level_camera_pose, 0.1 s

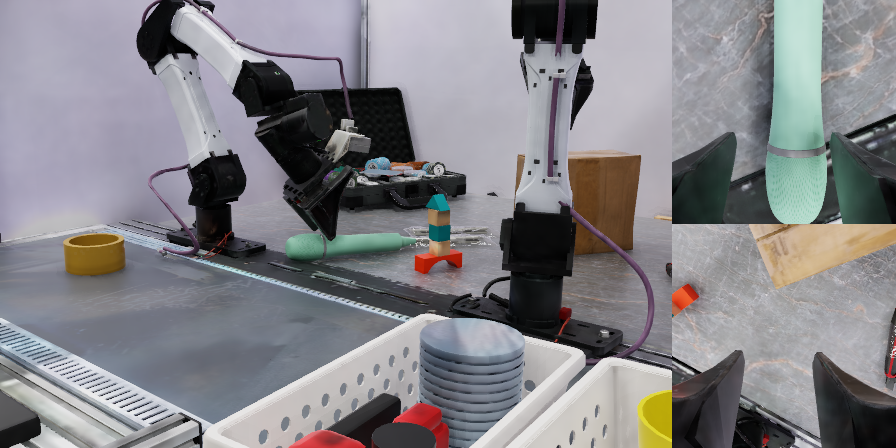R 337 103 1160, 4 90 43, 100 0 -9, 45. L -21 282 1203, 57 78 28, 41 3 -91, 62. Camera 339, 0 23 97, 100 0 0
R584526540504590543600500491045 L495571551557578528541503409062

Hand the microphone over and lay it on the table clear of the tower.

L498574550558577526540500409062
